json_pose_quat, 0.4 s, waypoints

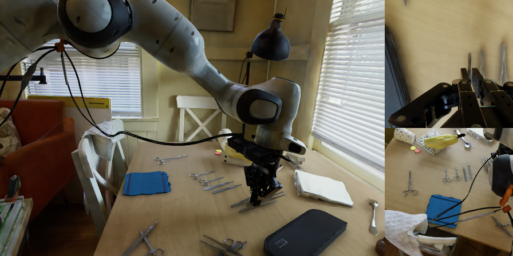R 695 -120 50, -15 2 -99, 0 100 2, 7. Camera 252 -579 432, 43 86 -27, 90 -44 3
{"arm": {"position": [0.695, -0.120, 0.050], "rotation": [0.074, 0.002, -0.997, -0.009], "gripper": 0.007}}

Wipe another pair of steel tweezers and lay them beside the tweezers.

{"arm": {"position": [0.704, -0.129, 0.028], "rotation": [0.071, 0.037, -0.997, 0.003], "gripper": 0.000}}
